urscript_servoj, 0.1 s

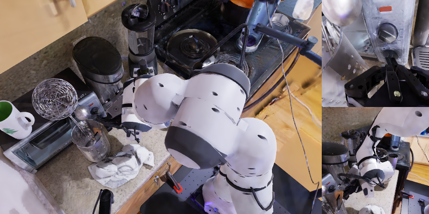R joints 45 17 -34 -141 150 143 43, 564 126 87, 75 38 -55, 26 -92 -28, 8. Camera 65 303 1013, 34 -37 -86, -73 -68 1
servoj([0.7813, 0.3001, -0.5902, -2.4643, 2.6239, 2.5020, 0.7561])
rq_move(232)

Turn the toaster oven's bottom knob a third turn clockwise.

servoj([0.7805, 0.3140, -0.5842, -2.4509, 2.6309, 2.5067, 0.7721])
rq_move(193)
